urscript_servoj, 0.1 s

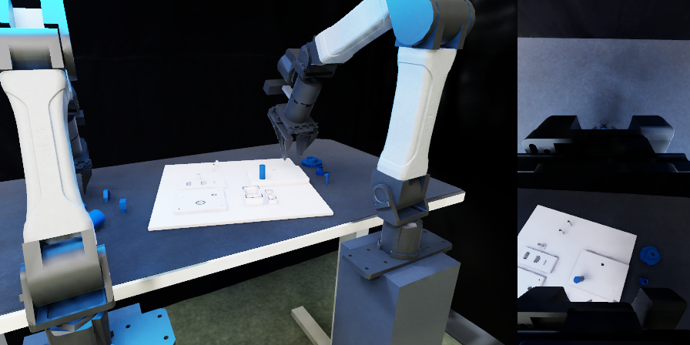R joints 3 86 60 -32 0 1, 336 -231 88, 52 2 -85, 4 -100 0, 40. L joints 1 122 91 -28 0 0, 489 263 25, 51 1 -86, 3 -100 0, 29. Camera -364 195 344, 85 -40 -35, -43 -90 -1
servoj([0.0532, 1.5024, 1.0423, -0.5643, 0.0082, 0.0135]) # right
rq_move(118) # right
servoj([0.0227, 2.1325, 1.5863, -0.4826, 0.0043, 0.0008]) # left
rq_move(154) # left

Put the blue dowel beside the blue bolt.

servoj([0.1301, 1.5378, 1.0980, -0.6033, 0.0029, 0.0126]) # right
rq_move(152) # left
